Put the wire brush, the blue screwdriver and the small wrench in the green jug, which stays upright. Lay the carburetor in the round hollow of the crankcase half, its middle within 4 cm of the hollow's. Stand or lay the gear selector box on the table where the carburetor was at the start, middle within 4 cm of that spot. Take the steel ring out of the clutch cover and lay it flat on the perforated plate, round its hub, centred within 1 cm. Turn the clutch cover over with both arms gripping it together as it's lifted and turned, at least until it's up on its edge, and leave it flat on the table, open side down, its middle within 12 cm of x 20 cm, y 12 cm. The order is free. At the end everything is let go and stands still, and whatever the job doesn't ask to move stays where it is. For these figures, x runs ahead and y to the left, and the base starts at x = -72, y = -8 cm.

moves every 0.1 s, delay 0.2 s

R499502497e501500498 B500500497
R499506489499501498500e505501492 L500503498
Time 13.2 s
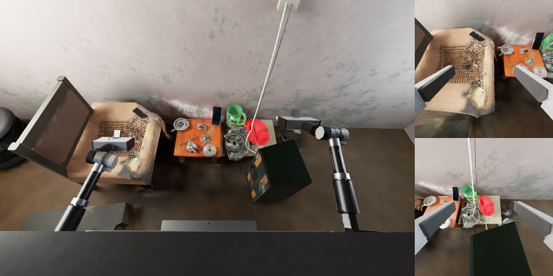C558 R596684395498567574600503500082e604647250 L387698376495570571600505502082e387649232 E500558

R496513477498501496500e510502483 L500503498
R493519465497501495500e515503474 L500503499
R489524453496501495500e519502466 L500503499
R485527443496501495500e522500461 L500502498
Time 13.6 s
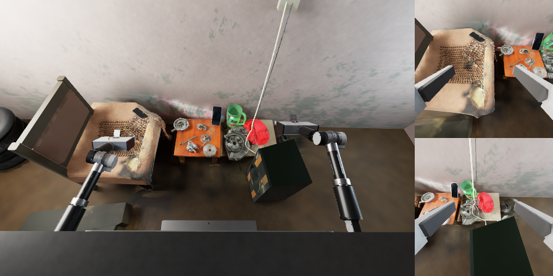C558 R594688388501569573600500499082e607647245 L387698376495570571600505502082e387649232 E500558

R481528434496501495500e525497456
R477527427497500496500e527494454
R474525422498498498500e528491453
R473522418497498499500e527487454
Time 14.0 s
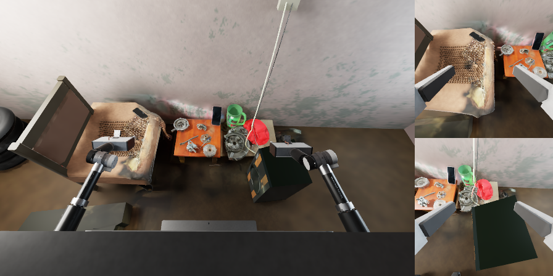C558 R585700358507573568600493497082e618646226 L387698376495570571600505502082e387649232 E500558

R473517417497499501500e526485458
R473512420498498503500e524483462
R476508427498498503500e522483467
R481504439498499503500e517485474
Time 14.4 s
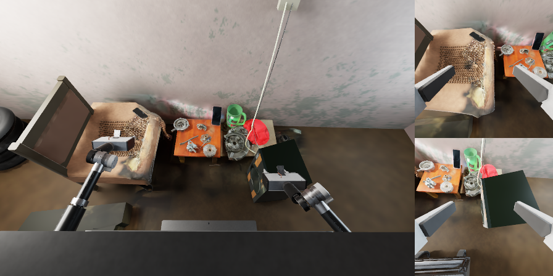C558 R573708323504575566600495500082e629641209 L387698376495570571600505502082e387649233 E500558

R486501455498499503500e512488482
R492500473e507493489
R498500492e502498497
hold
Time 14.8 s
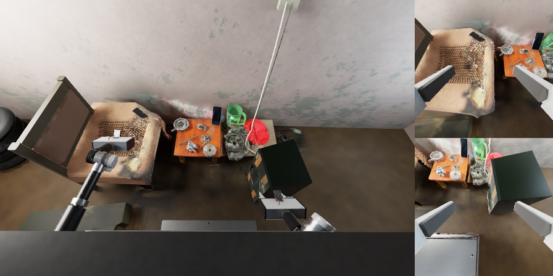C558 R566709303500578563600499501082e635636200 L387698376495570571600505502082e387649232 E500558

R501499503
R501499504
R501499503
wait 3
L501501500e500500501
L504505500499502500500e499500502
L509511499497505501500e499500504
L514515499496508501500e499500506
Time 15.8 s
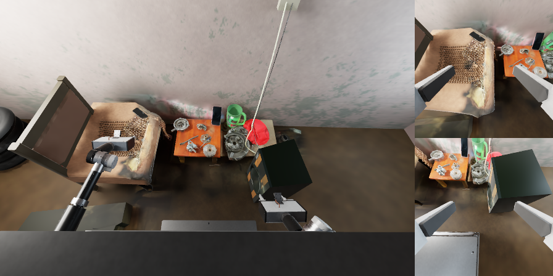C558 R566709302500578563600499501082e635635199 L387699375496571571600505501082e386649233 E500558

L518518498495510501500e499500507
L521522496495511502500e498500508
L525524495494513502500e498499509
L528527493493515501500e498499512
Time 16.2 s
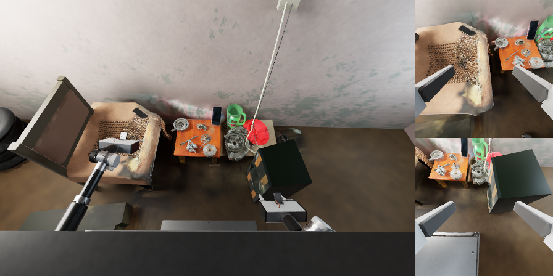C558 R566709302500578563600499501082e635635199 L395707374504575566599507486082e386649236 E500558

L530527492494517501500e497499513
L531529490494518501500e497499513
L533529488494519501500e497498514
L533527486494520500500e497498515
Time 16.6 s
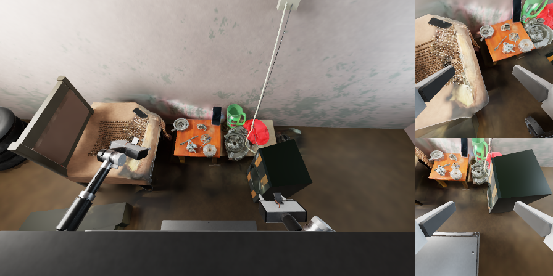C558 R566709302500578563600499501082e635635199 L408719371518581555592506461082e385648240 E500558

L533526484495521499500e497498515
L532524483496521499500e496497516
L531523481496521498500e496497516
L529521480497521497500e497497516
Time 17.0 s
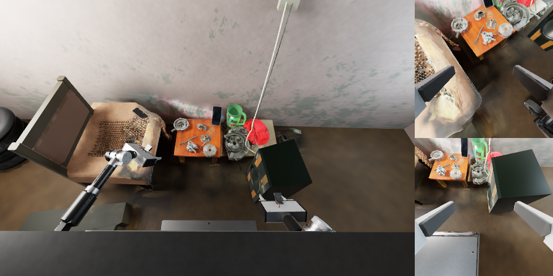C558 R566709302500578563600499501082e635635199 L423731363534585540575502434082e384647247 E500558

L527518481498520497500e497497515
L525516480499520497500e497496516
L524512481500519496500e496496515
L521511481500517495500e497496515
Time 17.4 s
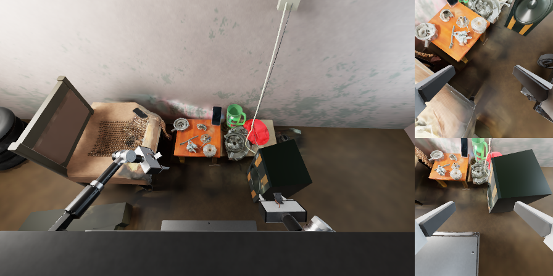C558 R566709302500578563600499501082e635635199 L436739354548584524550497413082e382646253 E500558

L518509483501516495500e497496515
L516506484501515495500e497496514
L514504486502514495500e498496513
L512503488503512494500e498496513
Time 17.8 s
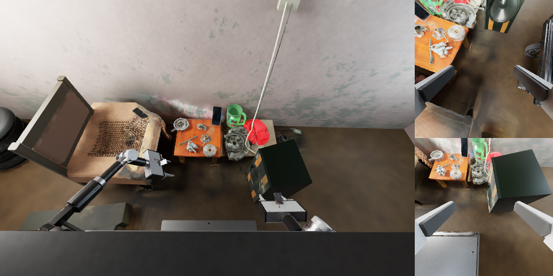C558 R566709302500578563600499501082e635635199 L444743346559580512526495404082e381644259 E500558

L510502490502510495500e498496511
L507502492502509496500e498496511
L507500494503508496500e498496510
L505500494503506496500e498497507
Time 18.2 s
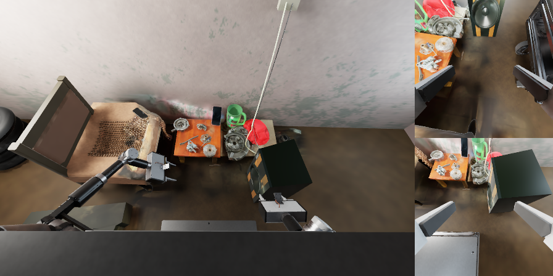C558 R566709302500578563600499501082e635635199 L449743342567574504509497400082e380643263 E500558

L503500496502505497500e499498506
L501501497501503498500e500498505
Le500499503
Le500500501
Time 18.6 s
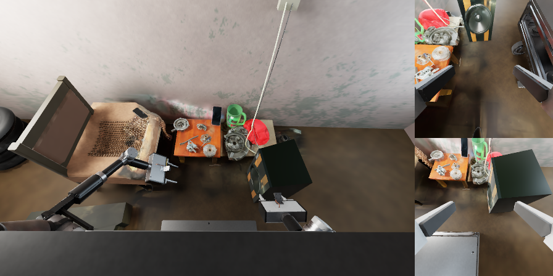C558 R566709302500578563600499501082e635635199 L451743340571571502502500400082e379642266 E500558

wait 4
B505502500
B509503499
B514504499
B517506499
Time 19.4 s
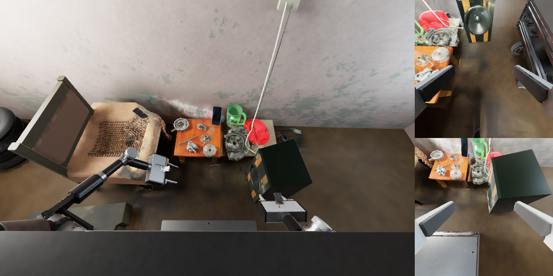C558 R566709303500578563600499501082e635635200 L451744340571571501502500400082e379641267 E500558

B519506499
B519507499
B519507499
B519507499
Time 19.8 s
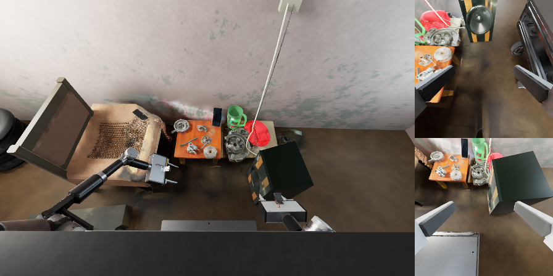C558 R571710301500578563600499502082e640637198 L456745338571571501502500400082e384643265 E500558

B519507499
B519507499
B519507499
B519507499
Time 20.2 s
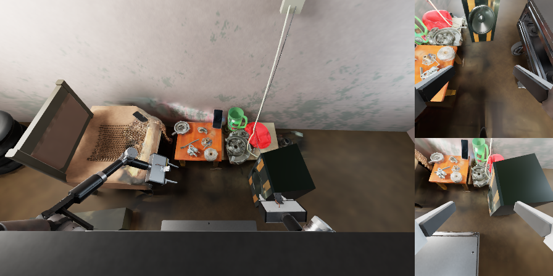C558 R566711301501578563600499500082e634638198 L451746340571571501501500400082e379644267 E500558

B519506498
B519506499
B519506499
B518507499
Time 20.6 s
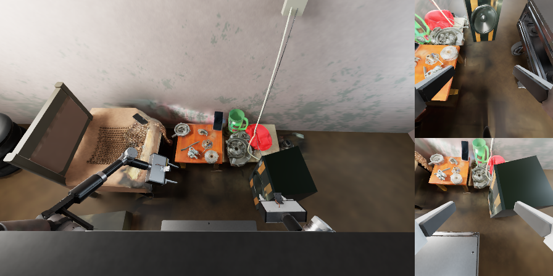C558 R569709303501578563600499500082e637636199 L455744342571571500501500400082e382642269 E500558

B518507499
B518507498
B519507498
B519507499
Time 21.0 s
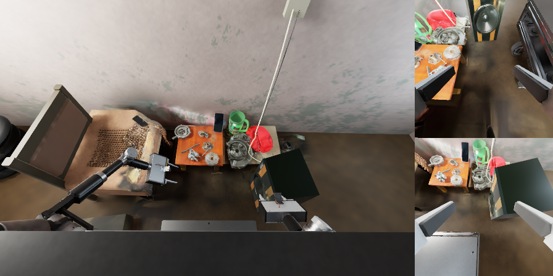C558 R571712305501578563600499500082e638638201 L456747343571571500501500400082e383645271 E500558

B519507499
B519507499
B519506499
B519506499
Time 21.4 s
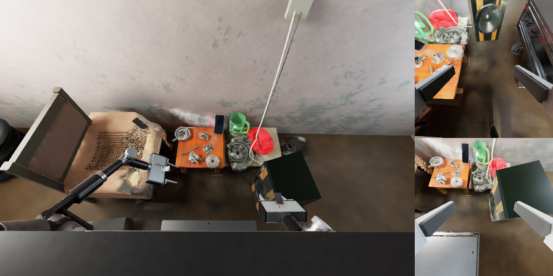C559 R570710302500577563600499502082e639636199 L454745338571571502502500400082e383643264 E500558

B519506499
B519507499
B519507498
B519507498
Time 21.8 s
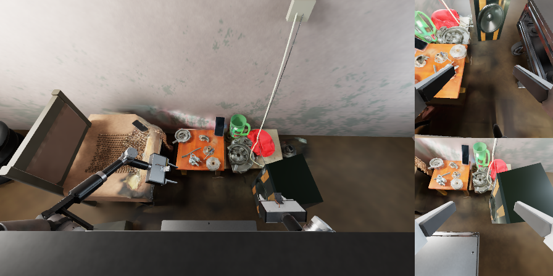C559 R569710301500577563600499501082e637636197 L454745339571571501501500400082e382643266 E500558

B518507499
B518507499
B518507499
B519507499
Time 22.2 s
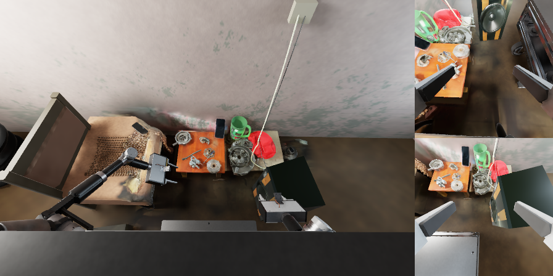C559 R569714303500578563600499501082e638641200 L454749340571571501502500400082e382647267 E500558

B519506498
B519506499
B519506499
B519507499
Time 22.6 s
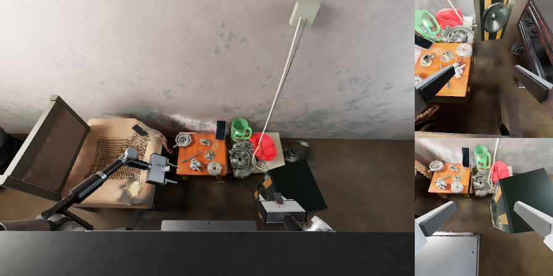C558 R570709302500577563600499501082e639636199 L455744340571571501502500400082e383642267 E500558

B519507499
B519507498
B519507498
B519507499
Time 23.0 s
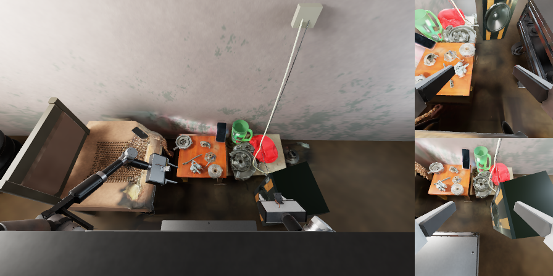C559 R570712304500577563600499501082e639639201 L455747341571571501502500400082e383645268 E500558

B518507499
B518507499
B518507499
B519506499
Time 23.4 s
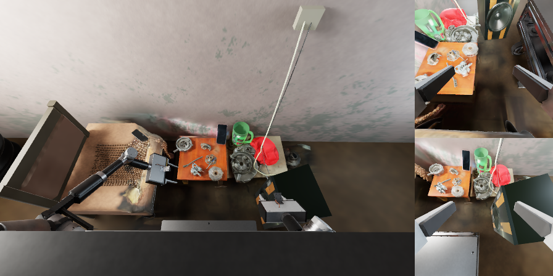C559 R572711300500577563600499501082e640637197 L457746338571571501501500400082e385643265 E500558

B519506499
B519506498
B519507498
B519507499
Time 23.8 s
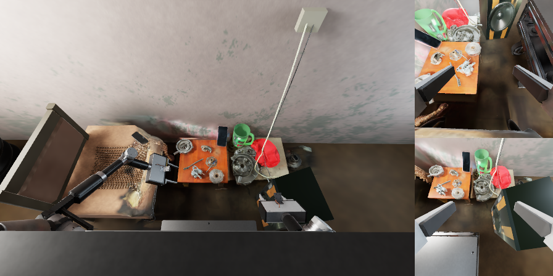C559 R568712302500577563600499501082e637638199 L453746339571571501502500400082e381644266 E500558

B519507499
B519507499
B519507499
B519507499
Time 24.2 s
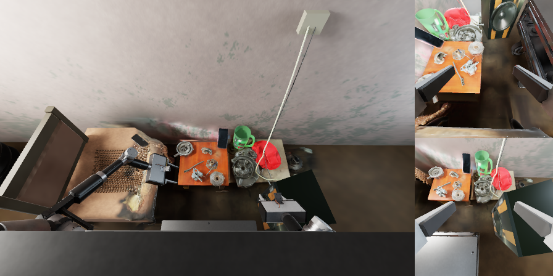C559 R568707299501577563600499500082e635634195 L453742337571571501501500400082e380640265 E500558

B519507499
B518507499
B518507499
B518506498
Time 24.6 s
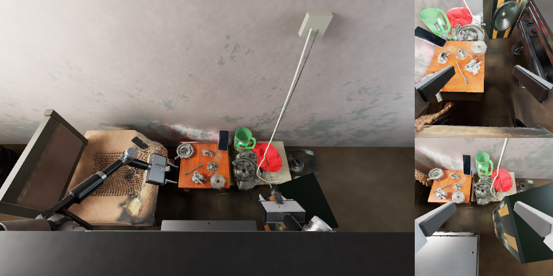C559 R567710305499577563600499503082e637636203 L451745341571571502503500400082e381643266 E500558

B519506498
B519506498
B519507499
B519507499
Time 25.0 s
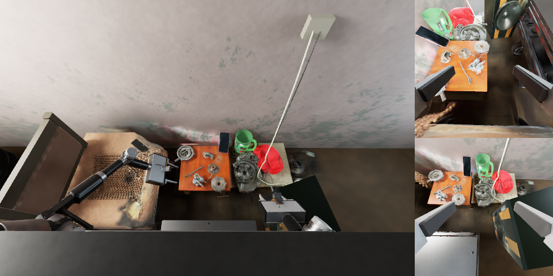C559 R568711301501577563600499500082e635637197 L453746340571571500500500400082e381644267 E500558

B519507499
B519507499
B519507499
B519507499
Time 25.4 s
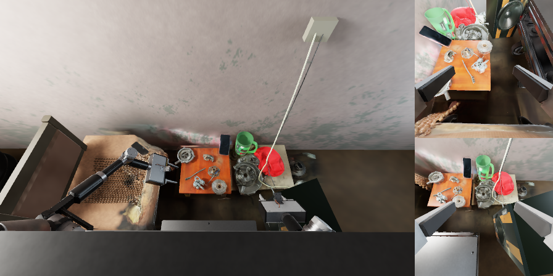C558 R568709305501577563600499499082e635635200 L453744344571571500500500400082e380642272 E500558

B518507499
B518507499
B518507498
B519506498
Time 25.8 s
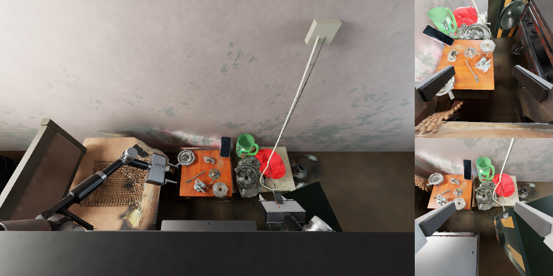C558 R572709303500577563600499501082e641636200 L457744340571571501502500400082e385642267 E500558

B519506499
B519506499
B519507499
B519507499
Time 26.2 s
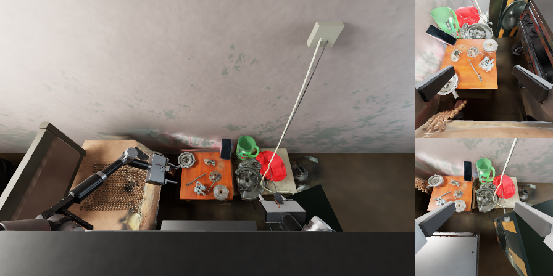C560 R567715296501577563600499500082e634641192 L453750335571571500500500400082e380648263 E500558

B519507499
B519507499
B519507499
B519507498
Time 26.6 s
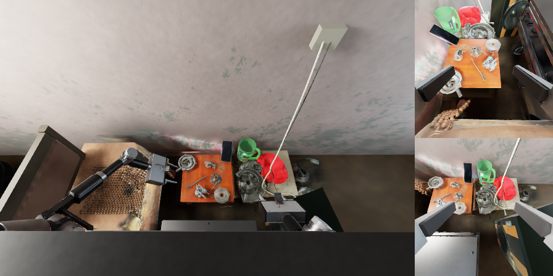C559 R568709302500577563600499501082e637636199 L452744339571571501502500400082e381642265 E500558

B518507498
B518507499
B518507499
B519506499
